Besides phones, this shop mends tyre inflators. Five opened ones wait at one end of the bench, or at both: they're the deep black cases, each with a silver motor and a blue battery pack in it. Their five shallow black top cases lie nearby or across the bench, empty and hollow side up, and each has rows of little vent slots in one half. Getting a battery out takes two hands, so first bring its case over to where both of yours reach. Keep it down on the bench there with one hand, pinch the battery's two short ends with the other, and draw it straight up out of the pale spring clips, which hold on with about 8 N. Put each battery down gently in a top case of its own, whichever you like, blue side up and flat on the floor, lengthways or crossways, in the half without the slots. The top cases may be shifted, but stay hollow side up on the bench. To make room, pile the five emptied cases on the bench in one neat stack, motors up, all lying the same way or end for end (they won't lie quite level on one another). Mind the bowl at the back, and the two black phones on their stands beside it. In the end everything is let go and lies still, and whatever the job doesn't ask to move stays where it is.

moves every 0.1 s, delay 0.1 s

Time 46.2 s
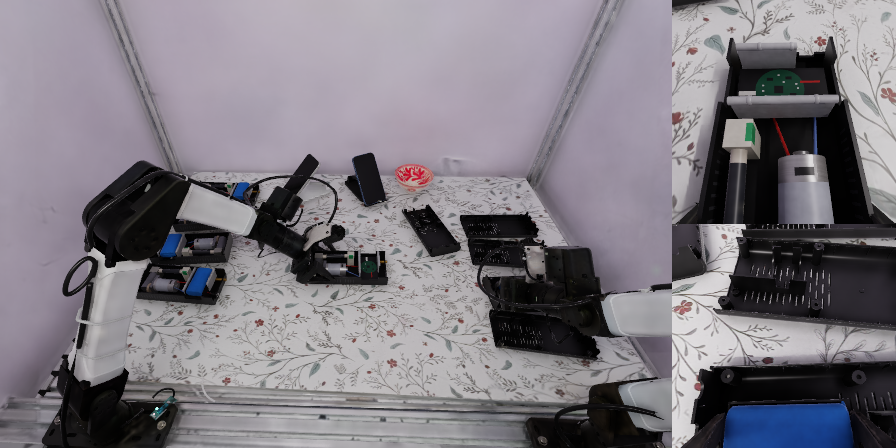C542 R595654372499570572600499503073 L496655388579562497497500400085

R500502499
hold
hold
hold
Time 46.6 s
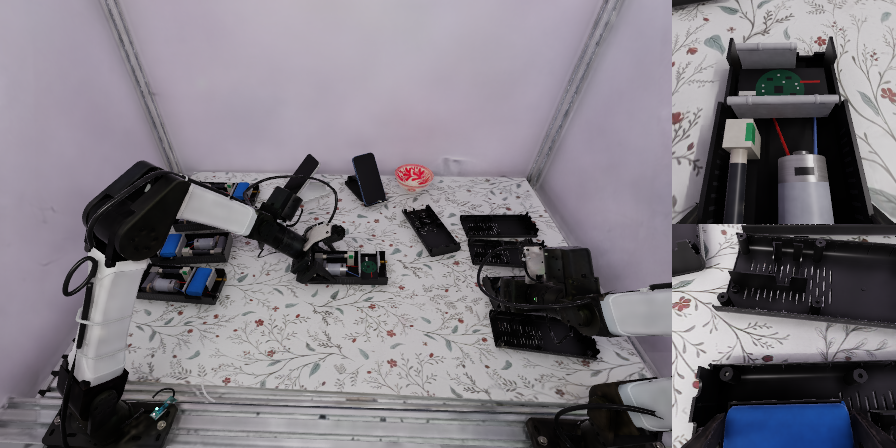C542 R595655372499570572600498503073 L496655388579562497497500400085

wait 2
R500501499500500500514 L500500500501500500514
R500501499500500500507 L500500500500500500511
R500501499500500500506 L500500500500500500510
R500503497 L503496504503500499500
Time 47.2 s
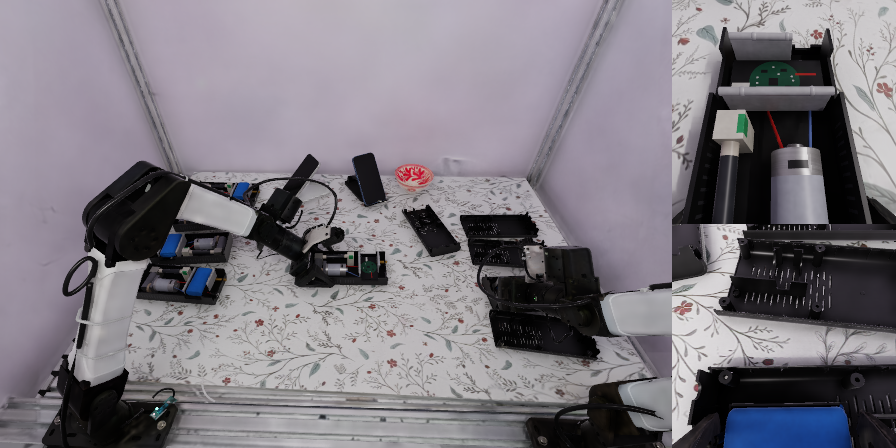C542 R595654373499569573600498503081 L495657386577563495497496400093

R500504496 L505494506504500498500
R500504496 L505494506504500498500
R501504496 L505494506504500498500
R500499498500500500500 L505487507506500497500
R500493499502500500500 L506480508507500496500
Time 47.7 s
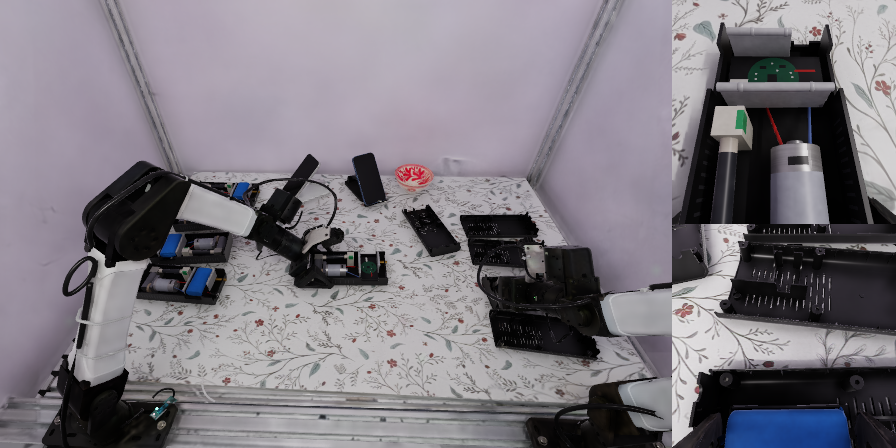C542 R595654373499569573600498503081 L495657386577563495497496400093

R500487501504500501500 L506473509508500495500
R500481503506500501500 L506466509509500495500
R500477502506500501500 L506462508509500495500
R499475502504500501500 L506463508509500495500
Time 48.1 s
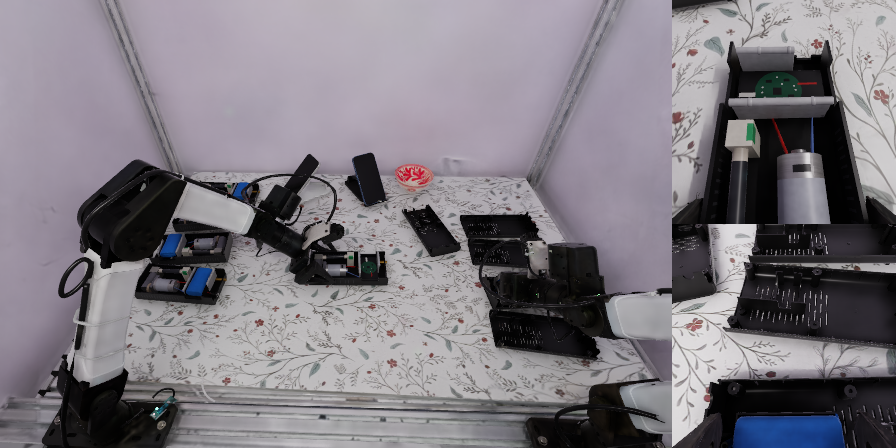C542 R595649374498564577600499503081 L495652387579561498497501400093

R499468500 L501464506507500497500
R499461501 L496465504505500498500
R500464502 L481468501504500501500
R500473500 L468472500504501503500
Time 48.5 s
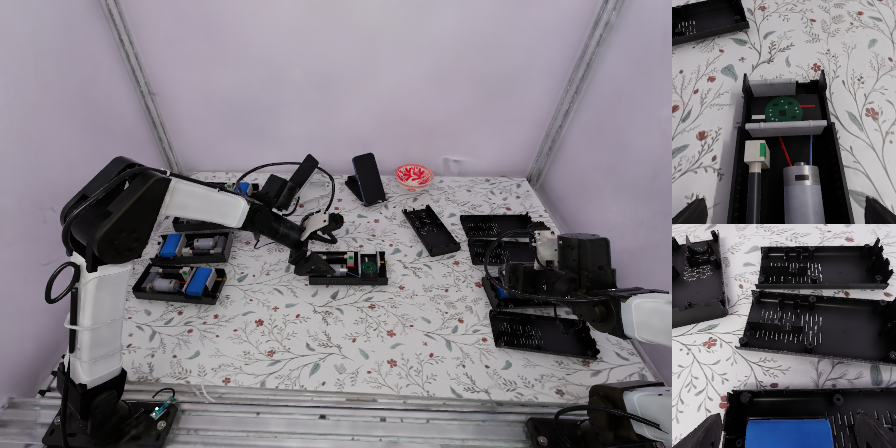C542 R595640374498560580600499503081 L495645388580559500497504400093

R500488497496500500500 L462477499503501504500
R500496496495500500500 L456488494502502505500
R500495498 L453500487500503507500
R500492501 L451506483499504507500
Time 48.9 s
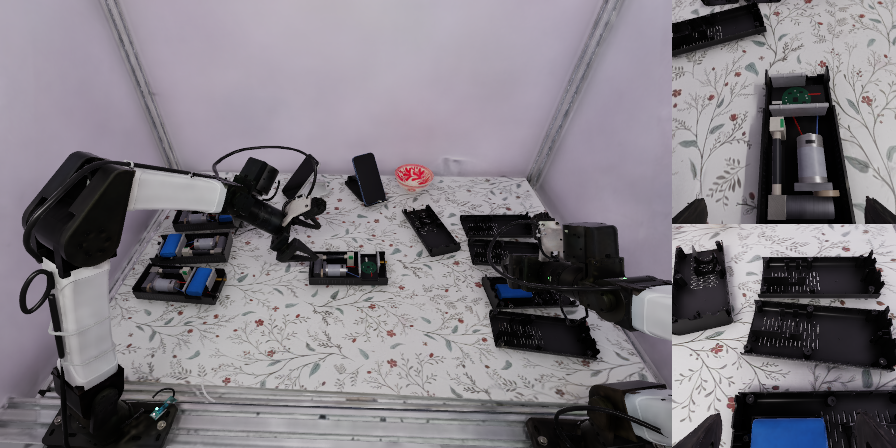C542 R595637373498563578600499503081 L483637389578562505499508400093

R500491502 L465505485499504505500
R499490503 L466502486499504505500
R499489504 L465501485500504504500
R499490504 L456501484499504505500
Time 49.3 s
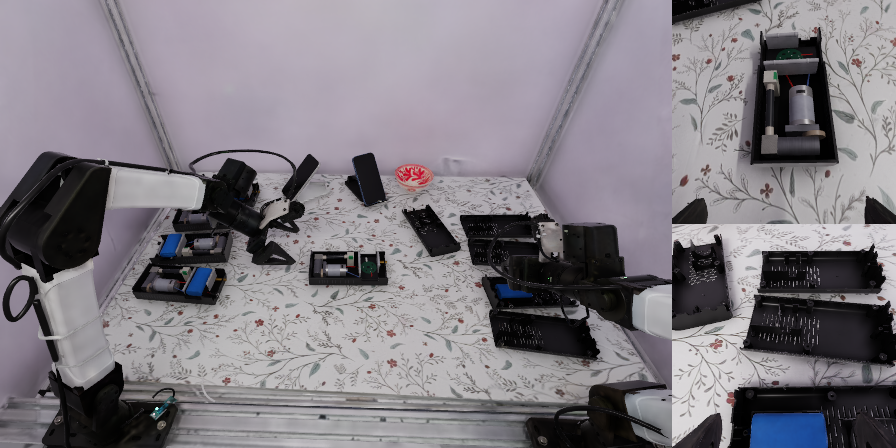C542 R595636373498563577600499503081 L472638387575566504498508400093

R500493503 L465501486499503504500
L465500486499504504500
L465502483499505504500
L457503481499505505500
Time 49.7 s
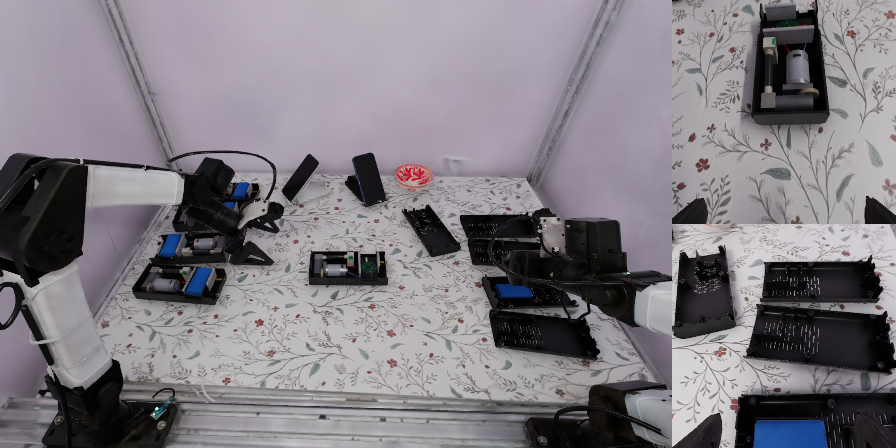C542 R594634374498562578600499503081 L460637386572569505498508400094

L466502484499504504500
L465501484499504504500
L465502483499505505500
L457504481498505506500
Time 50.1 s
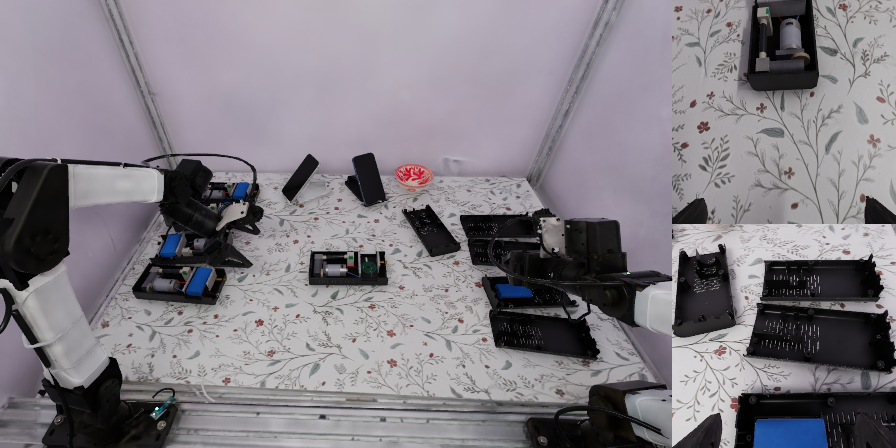C542 R594634374498563578600499504081 L449637385570572505497509400094

L465504484498504505500
L464504483498504506500
L463504481498504507500
L456503481498504507500
